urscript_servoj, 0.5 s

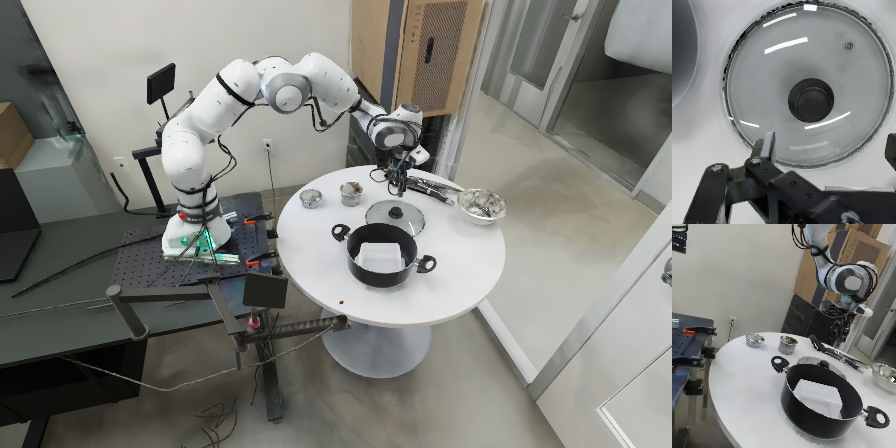R joints 6 48 1 -86 0 134 21, 709 88 157, 0 3 -100, 23 97 3, 82. Camera 214 -983 1022, 17 72 -67, 97 -22 0
servoj([0.1010, 0.8401, 0.0195, -1.4954, 0.0076, 2.3473, 0.3591])
rq_move(1)

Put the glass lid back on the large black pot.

servoj([0.1276, 0.8674, -0.0027, -1.4663, -0.0199, 2.3418, 0.3987])
rq_move(0)
